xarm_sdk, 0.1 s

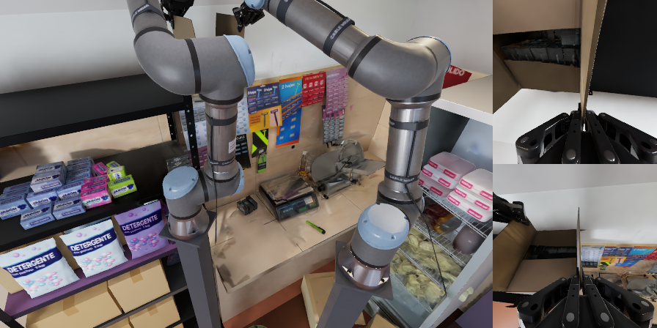R 486 250 592, 40 56 -73, 76 -65 -8, 4. L 459 520 595, 38 35 -85, -76 65 -8, 4. Camera -538 -82 748, 77 23 -60, 29 -96 0
right.set_servo_cartesian([485.7, 250.0, 591.5, -174.0, -43.0, 45.3])
right.set_gripper_position(37)
left.set_servo_cartesian([459.0, 520.5, 594.9, -174.9, 30.9, -127.9])
left.set_gripper_position(44)

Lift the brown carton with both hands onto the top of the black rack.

right.set_servo_cartesian([474.4, 264.7, 605.3, -173.9, -42.9, 43.4])
right.set_gripper_position(1)
left.set_servo_cartesian([454.5, 535.8, 609.6, -174.3, 30.7, -129.3])
left.set_gripper_position(0)
